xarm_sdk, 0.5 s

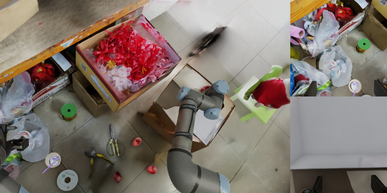R 578 -637 357, 0 0 -100, -70 71 0, 77. L 371 276 603, 48 0 -88, 1 -100 0, 87. Camera 157 17 1525, 38 -27 -89, -9 -96 25
right.set_servo_cartesian([578.4, -637.0, 357.1, 179.8, 0.1, -135.2])
right.set_gripper_position(750)
left.set_servo_cartesian([371.3, 276.1, 602.7, 179.9, -28.9, 0.8])
left.set_gripper_position(847)

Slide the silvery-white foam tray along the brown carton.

right.set_servo_cartesian([578.3, -637.0, 351.9, 179.9, 0.1, -135.1])
right.set_gripper_position(329)
